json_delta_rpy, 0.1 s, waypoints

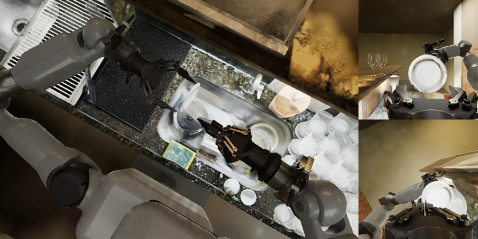R 285 9 531, 12 99 -9, 89 -15 -43, 5. L 327 75 485, -12 -99 9, -99 12 0, 89. Camera 181 10 1103, 14 8 -99, 48 -88 0

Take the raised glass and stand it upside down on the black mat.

{"right": {"position": {"x": -0.5, "y": 0.7, "z": 1.7}, "rotation": {"roll": 0.3, "pitch": -0.2, "yaw": 0.0}, "grip": 0.00}, "left": {"position": {"x": -0.1, "y": -4.6, "z": 3.6}, "rotation": {"roll": 0.0, "pitch": 0.0, "yaw": -0.2}, "grip": 1.00}}
